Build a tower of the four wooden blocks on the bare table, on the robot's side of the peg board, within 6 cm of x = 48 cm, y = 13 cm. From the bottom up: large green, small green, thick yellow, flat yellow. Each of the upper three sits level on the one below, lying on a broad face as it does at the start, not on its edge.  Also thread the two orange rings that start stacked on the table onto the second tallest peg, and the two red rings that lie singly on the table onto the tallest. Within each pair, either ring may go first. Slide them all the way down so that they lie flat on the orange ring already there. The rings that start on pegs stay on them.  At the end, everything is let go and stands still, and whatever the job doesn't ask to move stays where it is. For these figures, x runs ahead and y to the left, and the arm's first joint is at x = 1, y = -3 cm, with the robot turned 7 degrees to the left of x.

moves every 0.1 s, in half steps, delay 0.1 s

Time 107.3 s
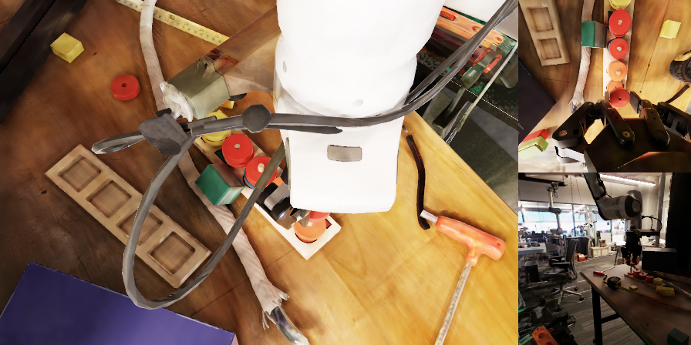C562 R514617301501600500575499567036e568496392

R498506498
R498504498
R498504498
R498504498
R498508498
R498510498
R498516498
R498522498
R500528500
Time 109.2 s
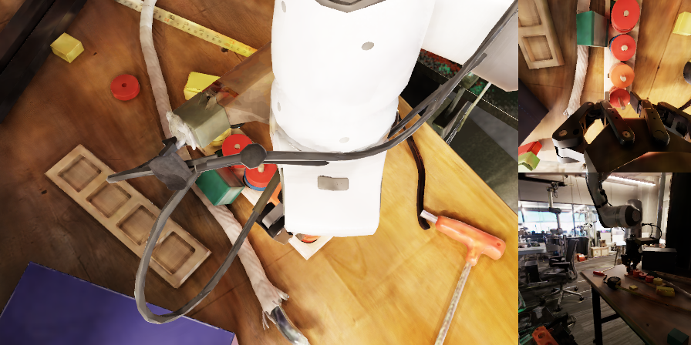C562 R514626301501600500575499566036e565500388

R502502500
hold
hold
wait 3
R500498502500500502516
R500498502500500502516
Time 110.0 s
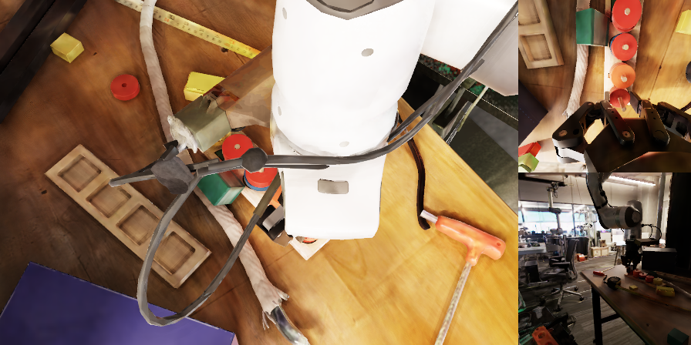C562 R514627301501600500575499567036e565500388

R500498504500500502516
R500498504500500502510
R500496504
R500496504
R500494504
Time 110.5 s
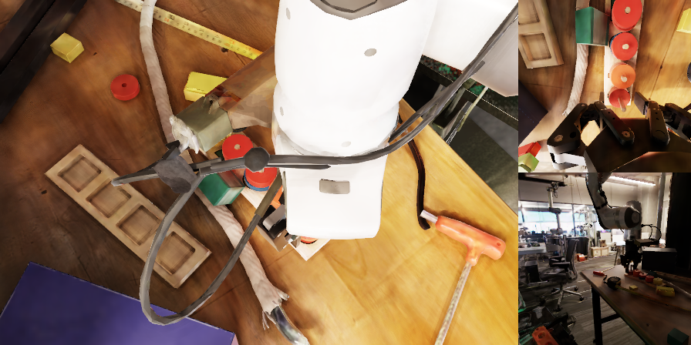C562 R514628301501600500575500566051e565500388

R500496504
R500496504
hold
hold
hold
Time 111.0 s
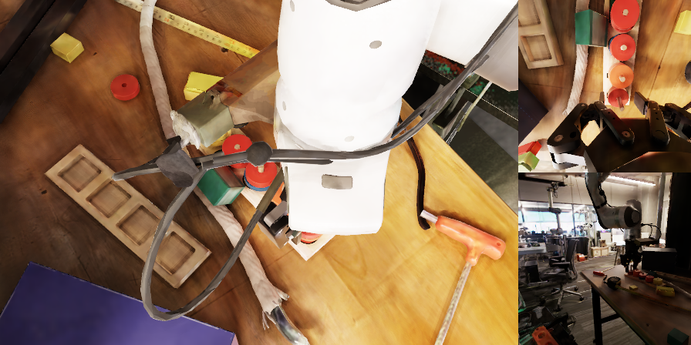C562 R514627301500600500575500566051e566499389

R496468502502496500500
R494436503500492500500
R474430522502486498500
R456434544502480496500
R436450560504474496500
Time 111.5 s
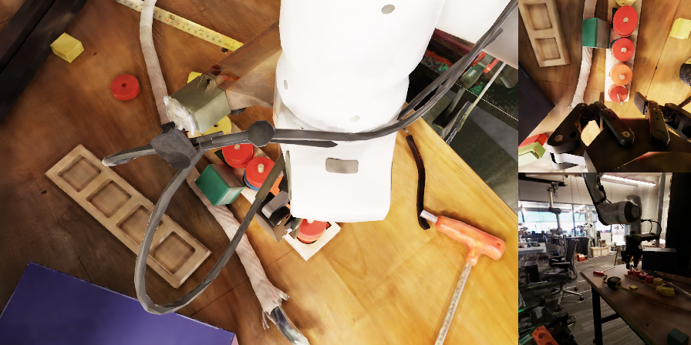C562 R512620302498600499573502568051e567497391

R449472551504480496500
R449492553505480494500
R451504556503478494500
R442510563503476494500
R451508554503480494500
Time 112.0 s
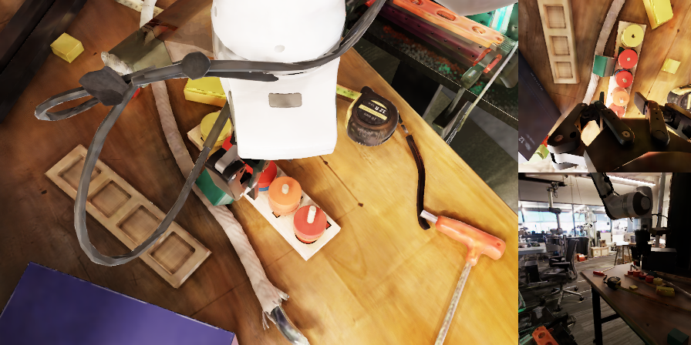C562 R501616311497600499566502575051e566495396

R447506553503480494500
R445506551501480494500
R438508556501478494500
R449508545501480494500
R445510547501480494500
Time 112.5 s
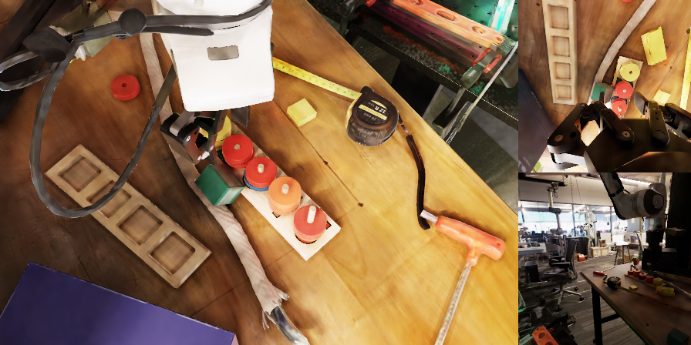C562 R489617322497600500558501581051e563495398

R443514547501478494500
R435516552501476494500
R444516541499480494500
R440516540499480494500
R434516538499480494500
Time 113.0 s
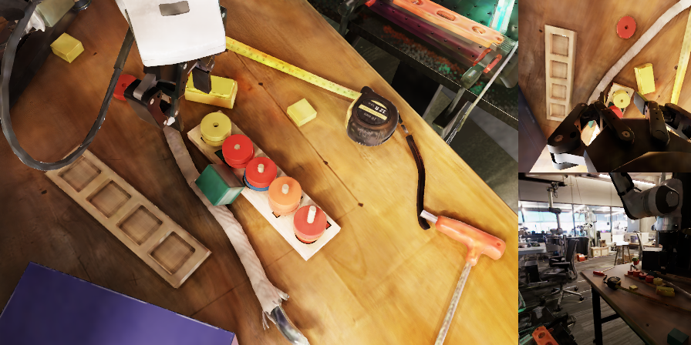C562 R479618333497600501550500587051e560496401

R424516541499478494500
R433516530499482494500
R433516530499482494500
R439516524499482494500
R444514523497482494500
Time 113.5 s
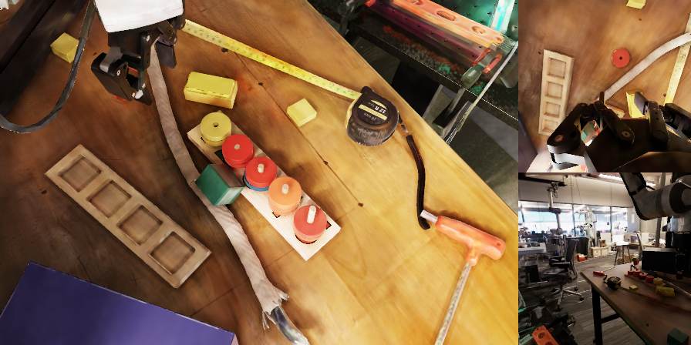C562 R469619342497600501542500591051e556497402

R448514519497484494500
R454512516497486492500
R463512507497488492500
R470510501497490492500
R476510500497490492500
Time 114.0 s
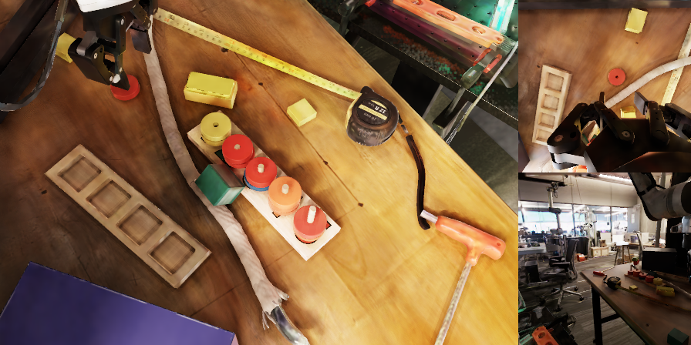C562 R461620348497600501536500593051e552498403

R478510500499492492500
R478510502499492492500
R476510502499492492500
R476510504497490492500
R480510502497492492500
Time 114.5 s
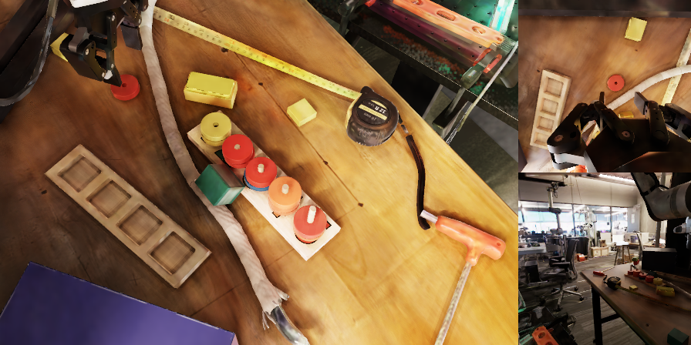C562 R459620349496600501534500594051e551499403

R484508498497494490500
R489508493497494490500
R491508489497494490500
R493508489497494492500
R495508489497496492500
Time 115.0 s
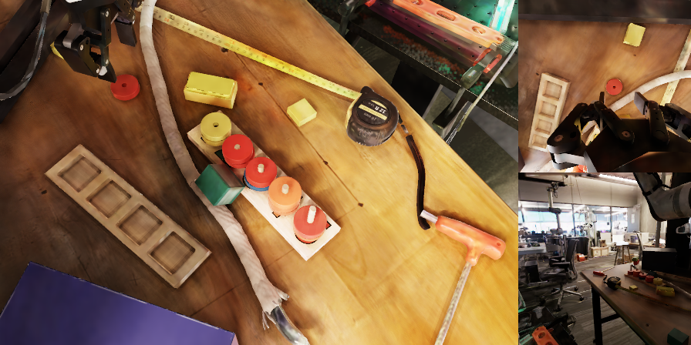C562 R457620351496600501533500594051e550500403

R495506489497496492500
R495504491499498494500
R495502491
R499500494
hold
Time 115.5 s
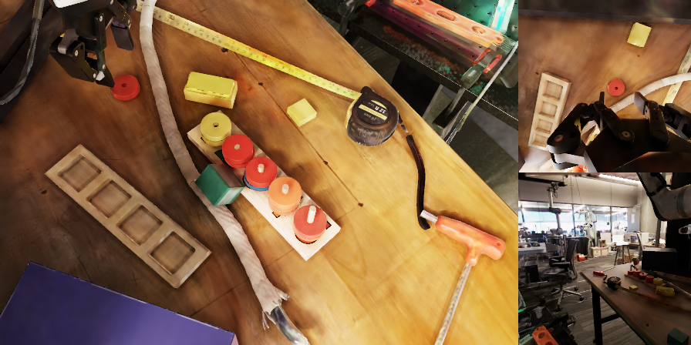C562 R456621350500600501531499595051e548502403

hold
R504498502
R502498504
R502498504
R502498504
R502498502
R504498502
R504498502
R504498502
R504498502
R504498502
R504498502
R504498502
R504498502
R504498502
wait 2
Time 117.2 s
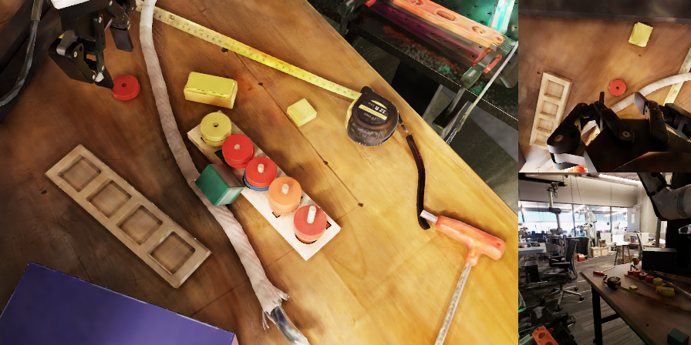C562 R456621349500600500531500595051e548502403

hold
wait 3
R500520502
R500534504
R500540504
R492544499
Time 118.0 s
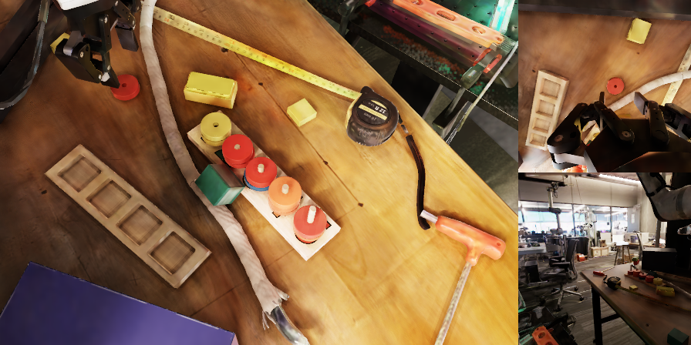C562 R458623350502600501531498595051e548502403

R486544497
R482542494
R483538492
R481534492497500506500
R481530492497500506500
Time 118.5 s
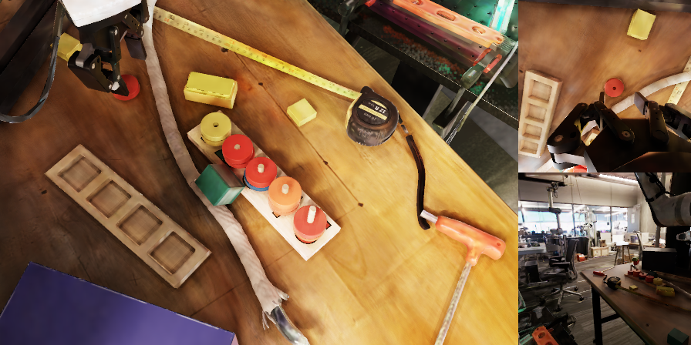C562 R459628351502600502531498595051e547503402

R483528492
R483524492
R483522492
R483520492
R483520492
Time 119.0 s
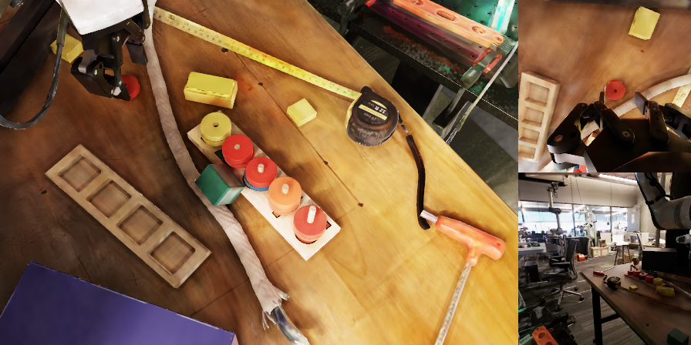C562 R459630351502600501531498595051e546504401

R483520492
R483518492
R483516492
R483516492
R483514492
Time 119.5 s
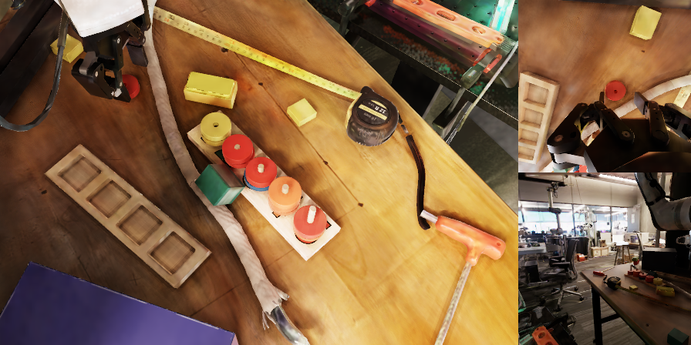C562 R459631351502600501531498595051e545504401

R486514495498500504460
R490510497498500502460
R492504497500500500460
R494500499500500500461
R494498499500500500465
